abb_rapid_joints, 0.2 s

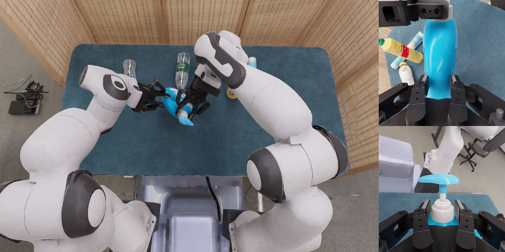R joints 11 19 9 -105 38 84 145, 395 72 269, -71 43 -56, 19 88 44, 40. L joints -40 -11 45 -143 -51 126 126, 462 157 233, 11 -72 -69, -72 42 -55, 30. Camera 57 32 1156, 31 2 -95, 9 -100 1
T_ROB_R: MoveAbsJ [11.4,18.9,8.9,-105.0,38.4,83.8,145.4], vmax, fine, tool0;
T_ROB_R: g_MoveTo 39.5;
T_ROB_L: MoveAbsJ [-39.8,-11.0,44.8,-143.5,-51.1,126.4,126.0], vmax, fine, tool0;
T_ROB_L: g_MoveTo 30.4;

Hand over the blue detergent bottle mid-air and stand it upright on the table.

T_ROB_R: MoveAbsJ [11.7,18.9,8.6,-104.9,38.4,83.7,145.3], vmax, fine, tool0;
T_ROB_R: g_MoveTo 58.3;
T_ROB_L: MoveAbsJ [-39.6,-10.9,44.7,-143.5,-51.1,126.4,125.9], vmax, fine, tool0;
T_ROB_L: g_MoveTo 0.0;
